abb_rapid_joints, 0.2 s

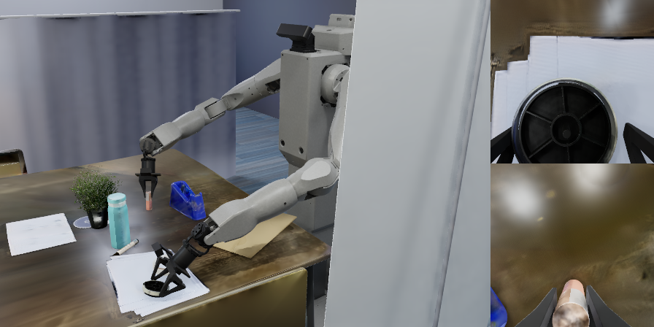R joints -39 -52 50 78 -16 -34 53, 657 -310 72, 24 41 -88, 87 -50 1, 25. L joints 49 25 -52 -41 52 26 1, 881 267 34, 73 -13 -67, -18 -98 0, 89. Torso joints -312. Base. Head 0 58. Camera 1377 1459 895, -53 -77 -34, -82 57 0
T_ROB_R: MoveAbsJ [-38.8,-51.9,50.3,78.5,-15.9,-34.4,53.0], vmax, fine, tool0;
T_ROB_R: g_MoveTo 25.1;
T_ROB_L: MoveAbsJ [49.4,24.8,-52.1,-41.1,52.3,25.9,1.0], vmax, fine, tool0;
T_ROB_L: g_MoveTo 89.4;
Set_torso [-311.8];
Set_base [0.0,0.0,0.0];
Set_head [0.0,58.3];

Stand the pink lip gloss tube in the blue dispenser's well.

T_ROB_R: MoveAbsJ [-39.1,-53.4,49.9,81.3,-16.1,-36.9,54.3], vmax, fine, tool0;
T_ROB_R: g_MoveTo 9.8;
T_ROB_L: MoveAbsJ [47.4,27.8,-50.6,-49.3,53.8,28.5,-1.7], vmax, fine, tool0;
T_ROB_L: g_MoveTo 89.6;
Set_head [0.0,58.4];
